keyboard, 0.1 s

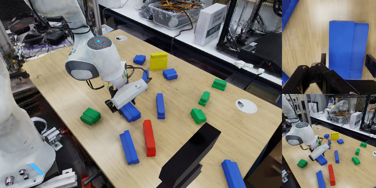R -63 593 560, 18 97 14, -78 23 -58, 70. Camera 624, 0 68 74, 100 0 0

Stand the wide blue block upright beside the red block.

-
